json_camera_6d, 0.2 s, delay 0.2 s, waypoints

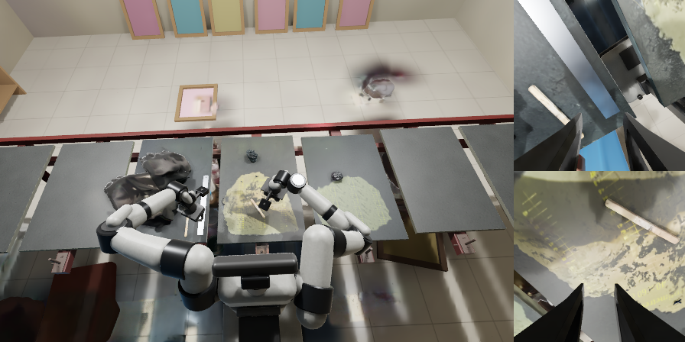R 77 120 1221, 2 53 85, -87 -41 28, 29. L -261 204 1197, 16 54 83, 86 34 -39, 38. Camera 1196, -2 -52 -85
{"right": {"position": [0.077, 0.120, 1.221], "rotation": [-0.495, 0.740, -0.455, -0.869, -0.409, 0.280], "gripper": 0.029}, "left": {"position": [-0.261, 0.204, 1.197], "rotation": [0.488, -0.771, 0.409, 0.858, 0.335, -0.390], "gripper": 0.038}}

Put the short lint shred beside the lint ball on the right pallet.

{"right": {"position": [-0.011, 0.068, 1.279], "rotation": [-0.779, 0.540, -0.318, -0.626, -0.658, 0.418], "gripper": 0.028}, "left": {"position": [-0.264, 0.203, 1.183], "rotation": [0.809, -0.527, 0.260, 0.581, 0.649, -0.491], "gripper": 0.039}}
